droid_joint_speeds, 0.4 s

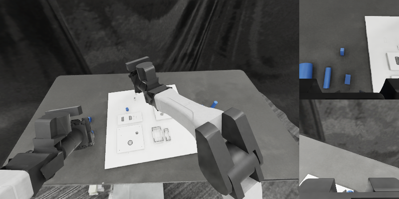R joints 25 139 111 6 1 0, 608 35 86, 84 39 -38, 42 -91 0, 12. L joints -5 84 44 -6 -8 -9, 359 234 56, 71 7 -70, 11 -99 1, 37. Camera 157 -11 544, 61 -2 -79, -6 -100 -2

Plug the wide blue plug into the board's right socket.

[0.00, 0.00, 0.00, -0.02, 0.00, -0.01, 1.00, 0.00, 0.00, -0.01, 0.00, -0.02, -0.01, 0.50]
